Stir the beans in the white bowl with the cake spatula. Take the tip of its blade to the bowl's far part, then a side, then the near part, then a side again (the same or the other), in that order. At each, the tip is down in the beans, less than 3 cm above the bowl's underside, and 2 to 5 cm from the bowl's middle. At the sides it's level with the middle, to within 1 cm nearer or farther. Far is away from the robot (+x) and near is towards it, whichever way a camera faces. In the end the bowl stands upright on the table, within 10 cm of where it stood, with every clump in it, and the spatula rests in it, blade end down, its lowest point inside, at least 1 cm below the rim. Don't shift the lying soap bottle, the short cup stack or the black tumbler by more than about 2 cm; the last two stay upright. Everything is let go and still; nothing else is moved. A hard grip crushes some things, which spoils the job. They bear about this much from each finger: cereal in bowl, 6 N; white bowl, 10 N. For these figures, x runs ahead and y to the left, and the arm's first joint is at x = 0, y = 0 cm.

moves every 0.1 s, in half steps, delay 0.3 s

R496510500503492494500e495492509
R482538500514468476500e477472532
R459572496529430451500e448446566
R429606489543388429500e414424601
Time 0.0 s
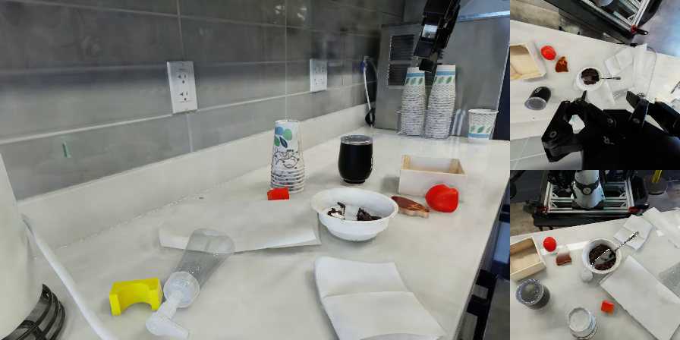C517 R561506377469595493450477417089e653438287

R391630475552352414500e372412624
R358642450551324408500e336414631
R337644420545310409500e311428620
R332636394534314418500e307450600
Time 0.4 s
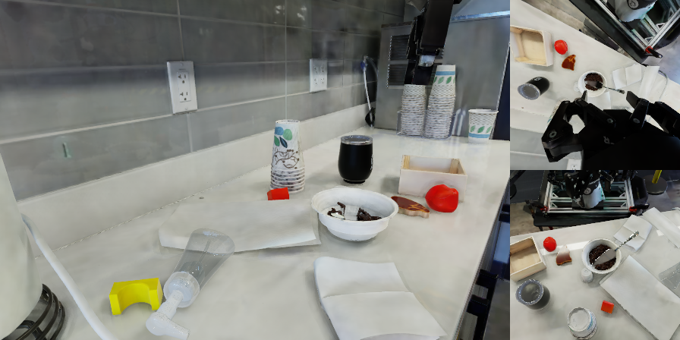C517 R557515375493600501479500402089e648433293

R352618386521338432500e325470574
R390584411511382451500e366486548
R431546453503432470500e416496529
R461514490501466486500
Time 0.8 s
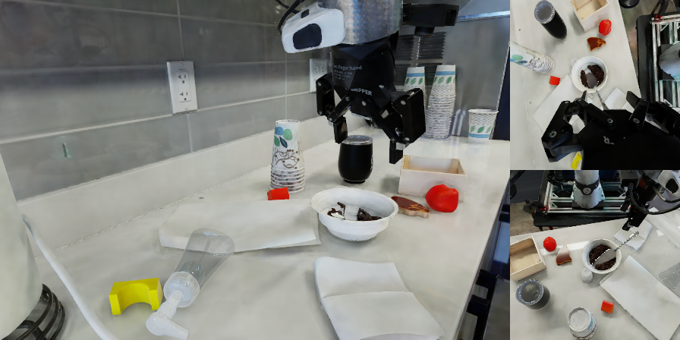C517 R537537361520591535569512428089e628424308

R475494509499484494500
R483488512500492498500
R487488511
R489490511
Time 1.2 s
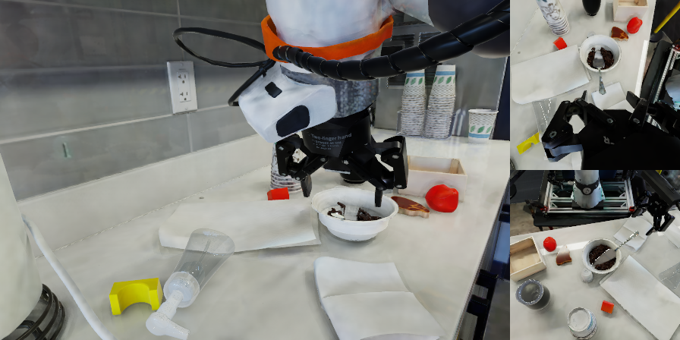C517 R528546351520587545591500458089e613422313

R493492511
R497494508
R498498504
hold
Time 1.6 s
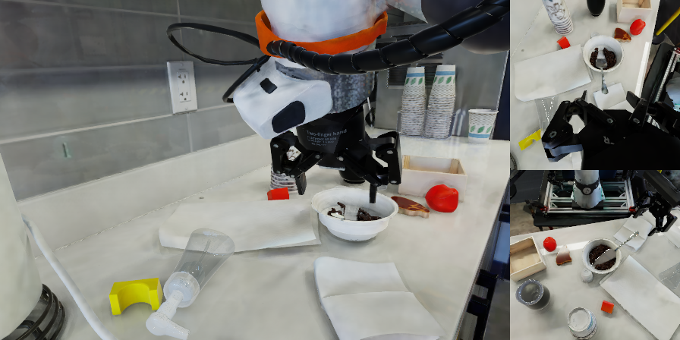C517 R526545352519587546592500461089e613422313

hold
hold
R507514505500500500481
R509528511502500500481
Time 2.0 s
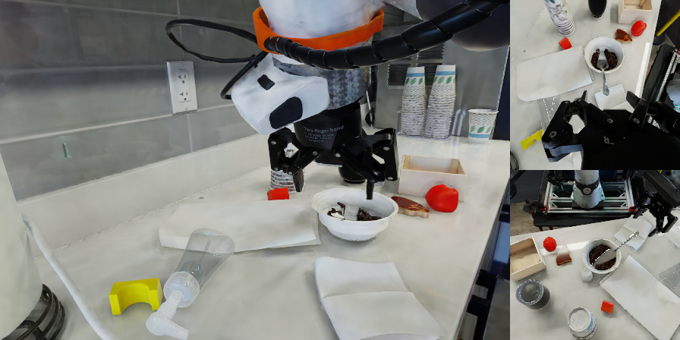C517 R526545353519587546592500462089e613422313

R514546521500500500466
R517564524500500502476
R517568524498502504474
R516564520498502504484
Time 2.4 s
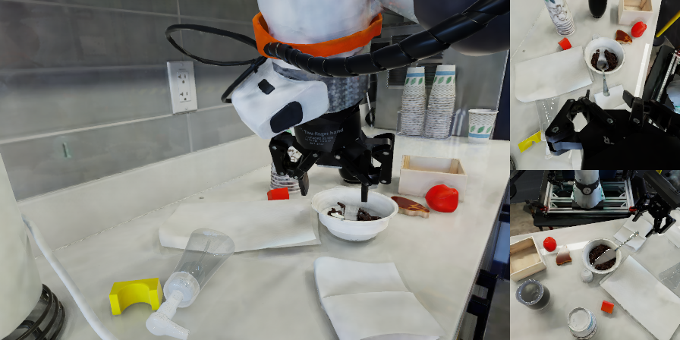C517 R526546354520586547593499462072e612422314

R513550513499504506492
R509538507501504506500
R506526501501504506500
R506516497501502506500
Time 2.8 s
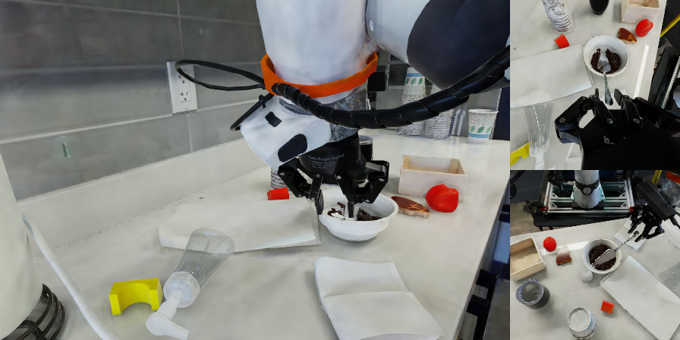C517 R528554359521586546593497463041e607423316

R504512496501502506495
R504508496501502506495
R503508494501504508461
R505508493501504508464
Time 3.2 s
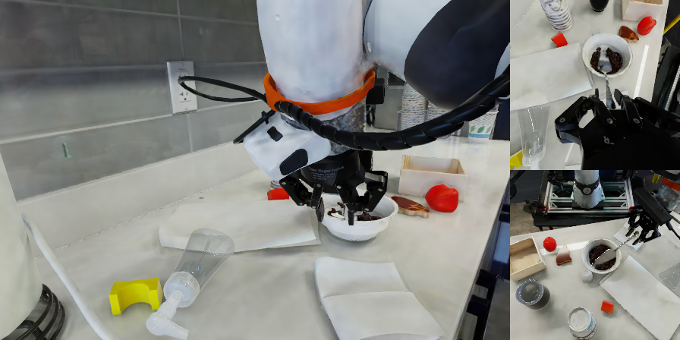C517 R528557360521586546593497463041e604423318

R505506493501502506468
R506502495500502504477
R504484502492502505482
R502466504487502507482
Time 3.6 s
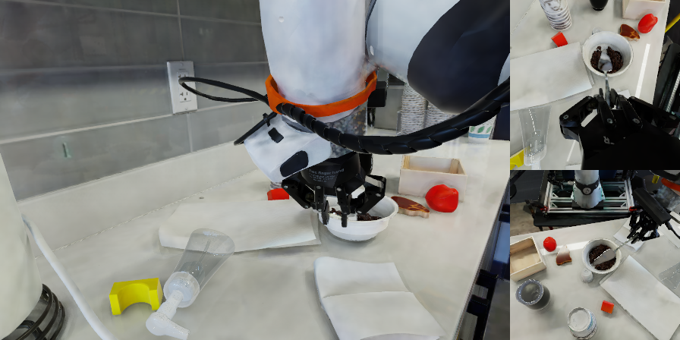C517 R528558360520586546593499463021e604423318

R499438512471504515482
R496412521460506518490
R495398531452506523490
R495392535450504525490
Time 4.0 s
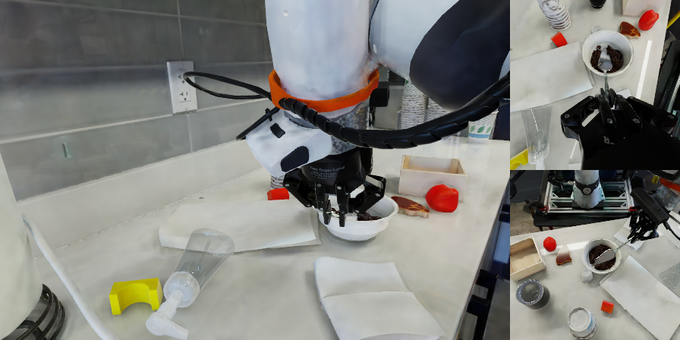C517 R528557360518588543592501461019e607423317

R492402537448502527490
R492412537448502527490
R492424539446502526490
R494432541446500524490
